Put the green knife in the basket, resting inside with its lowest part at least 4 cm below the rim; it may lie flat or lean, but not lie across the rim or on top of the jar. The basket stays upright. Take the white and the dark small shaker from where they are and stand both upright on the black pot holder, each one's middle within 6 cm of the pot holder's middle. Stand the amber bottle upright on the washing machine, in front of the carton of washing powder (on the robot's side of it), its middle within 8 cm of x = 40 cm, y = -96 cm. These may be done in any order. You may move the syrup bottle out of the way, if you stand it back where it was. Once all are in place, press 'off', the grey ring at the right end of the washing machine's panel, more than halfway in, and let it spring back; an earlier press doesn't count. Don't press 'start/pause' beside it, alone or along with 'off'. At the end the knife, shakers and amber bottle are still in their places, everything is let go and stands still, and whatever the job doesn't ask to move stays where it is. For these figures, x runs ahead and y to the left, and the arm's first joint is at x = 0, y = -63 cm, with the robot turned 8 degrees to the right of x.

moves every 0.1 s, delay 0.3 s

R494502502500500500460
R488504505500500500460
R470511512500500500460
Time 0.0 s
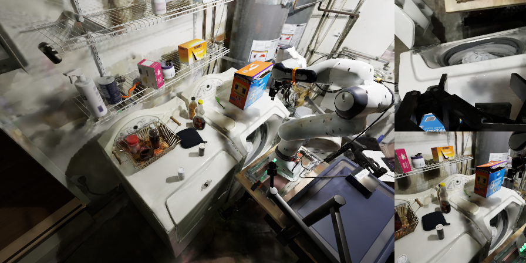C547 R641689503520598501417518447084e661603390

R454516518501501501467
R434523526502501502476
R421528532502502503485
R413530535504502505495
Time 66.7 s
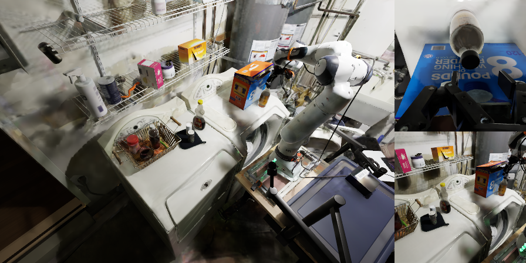C547 R638687555476595521430498429057e656595427

R429454533494505495500
R427472550492506494500
R426487563491506494500
R428507576491507495500
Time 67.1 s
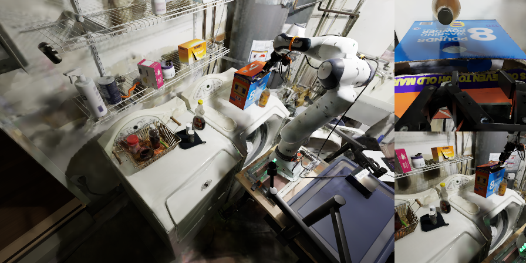C547 R621666556475595520429496430057e654595427

R430521584491506495500
R433539584491506495500
R435550582492506495500
R439563575492506495500
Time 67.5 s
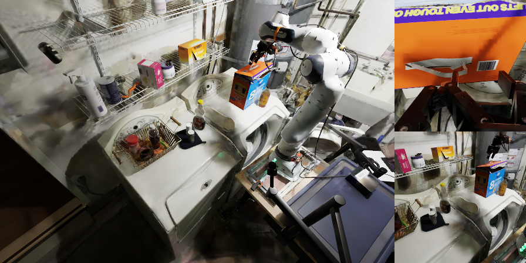C547 R599662571476596514426491434057e640598444

R442572568492505496500
R447580558492505497500
R450584551492505497500
R457582542494504498500
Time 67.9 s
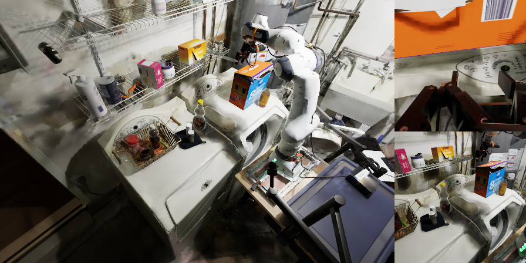C547 R580675589479597508423489437057e623611466

R462578535495503499500
R472568527497503499500
R480559521498503500500
R488544516
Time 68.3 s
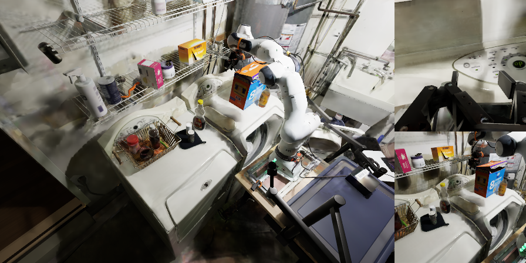C547 R566698599481598503421487440057e614629482

R493533513
R496521512501503501500
R498515511501503501500
R498512509500503501500
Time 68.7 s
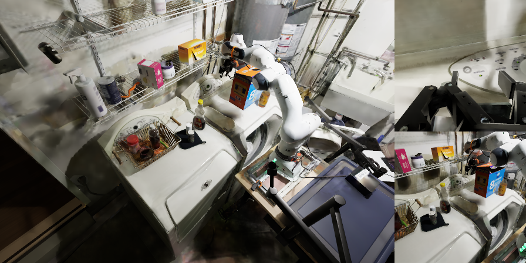C547 R561711602483598500421486440057e611639488

R499512509500503501500
R499514508
R500515507
R500514507
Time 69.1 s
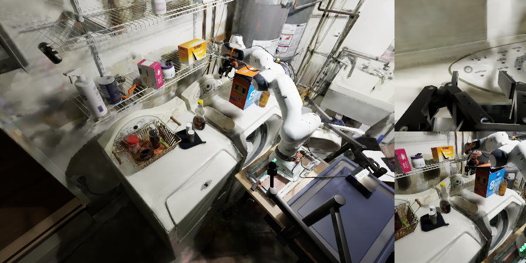C547 R560711603483598501421487440057e611641489

R500509506
R499504504
R499499502
R499497500
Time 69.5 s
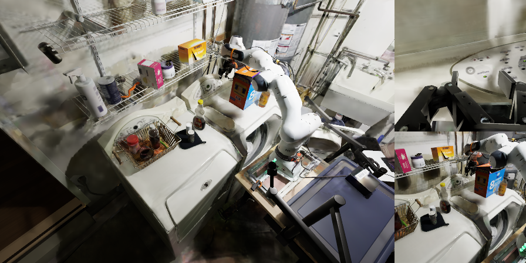C547 R561715604482598501420486442057e611643490

R500497499
R501499499
R501500498
R501500498
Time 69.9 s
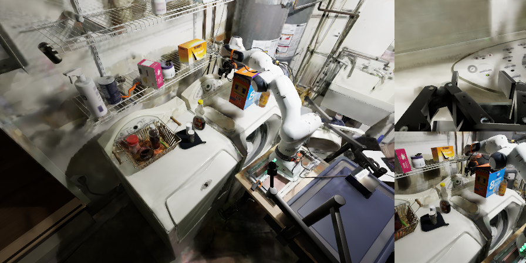C547 R560715605481598502420486442057e611644491

R501500498
R501500498
R501500498
R501500498
R501500498
R501500498
R501500498
R501500498
R501500498
R501500498
R501503497500500500460
R501506497500500500460
R501506497500500500460
R501506498501500501460
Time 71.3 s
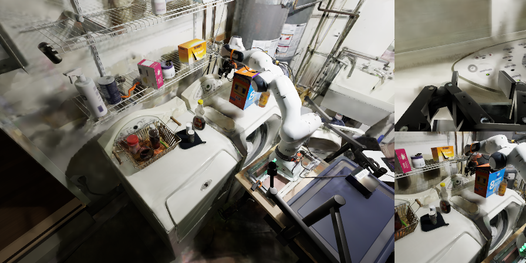C547 R560715605482598501420486442054e611644490

R501506498501500501465
R501504498501499501475
R501504498501499501484
R501505498501499501493
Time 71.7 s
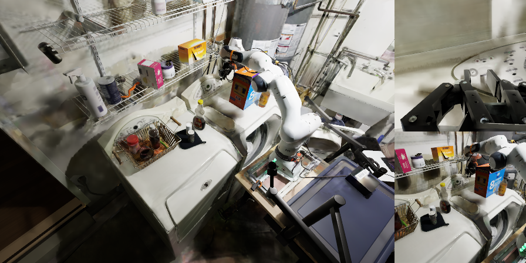C547 R560718604482598501419486443017e611644490

R501504499
R500505499
R500506499
R500504499
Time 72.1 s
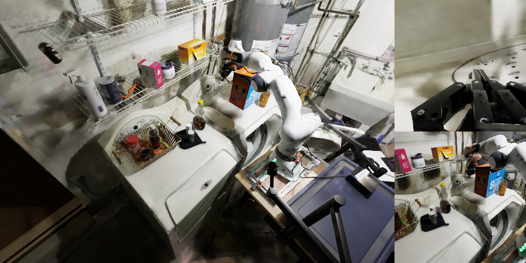C547 R561720603483598501419486443000e611643490

R500505499
R500505499
R500504500
R500505500
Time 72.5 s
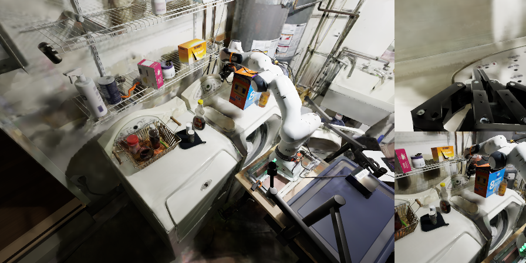C547 R560722603483598501419486443000e610643490

R500506501
R500505501
R498505503
R497506504
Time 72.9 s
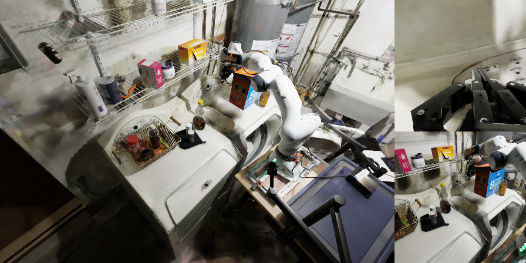C547 R560724603483598501419486443000e610643489

R497505505
R496505507
R496506509
R496506510
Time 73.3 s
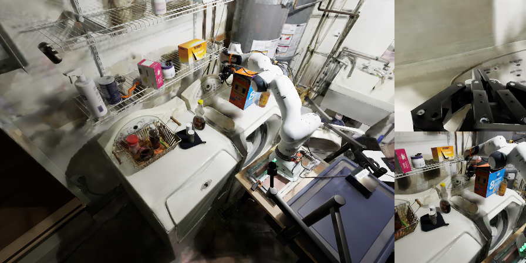C547 R560725602482598500419486443000e610643489

R495506511
R495505513
R494505514
R494505515
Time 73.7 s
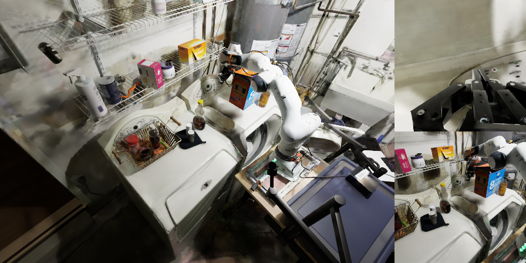C547 R559726602482598500419485443000e610644490

R494505515
R494506515
R494506516
R493506516
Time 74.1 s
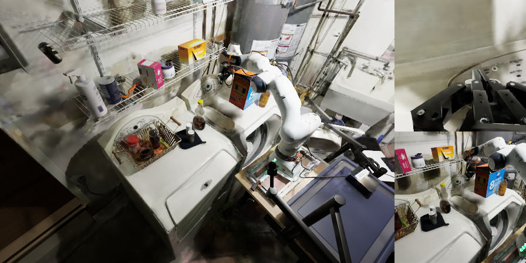C547 R558727603482598501420486442000e609646490

R493506515
R495505512
R494506513
R492507515
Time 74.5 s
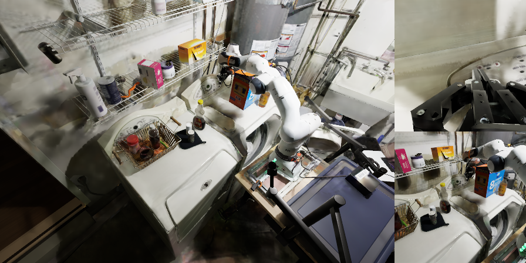C547 R557728605482598501420486442000e609649492

R490509517
R500500500500500500500
hold
hold
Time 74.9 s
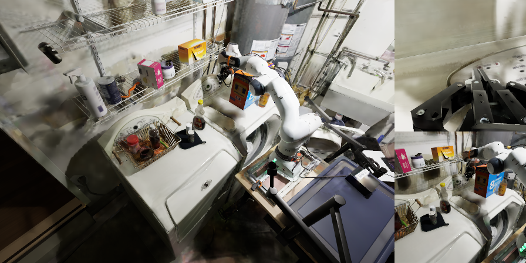C547 R557728605483599499420486442000e610652493

hold
R504495496
R509489492e500473490
R511475492
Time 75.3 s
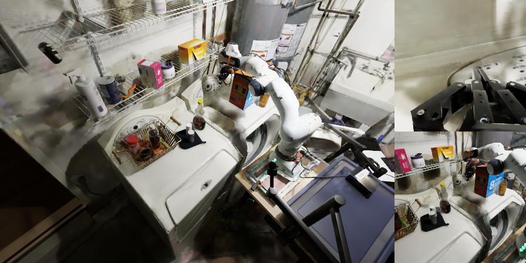C547 R557728605484599499420486442000e610653493

R513461492
R515444494
R518433494e511476494
R519429492498498499500
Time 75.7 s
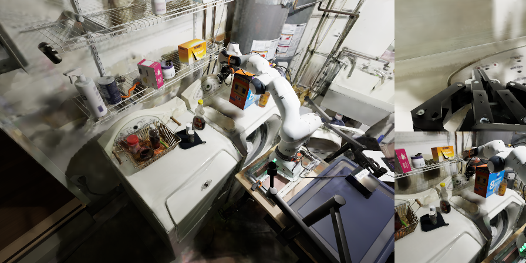C547 R558724604483599500419486443000e610647491

R519429493497498499500e514490501
R514451496
R509473500
R504493501
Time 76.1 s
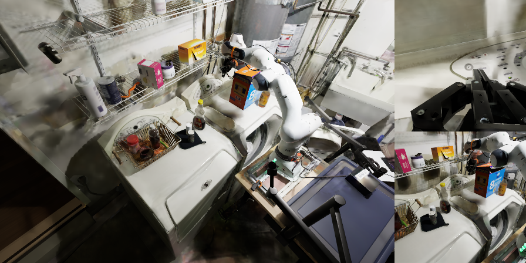C547 R562704602483599500420486442000e612640489

R501502501
R500503502
R501502502
R501500504
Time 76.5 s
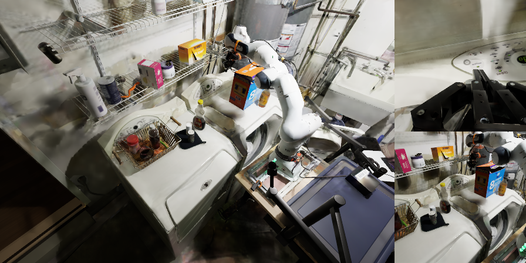C547 R564696602483599500420486442000e614638489

R500497505
R498494505
R497493503
R497494501
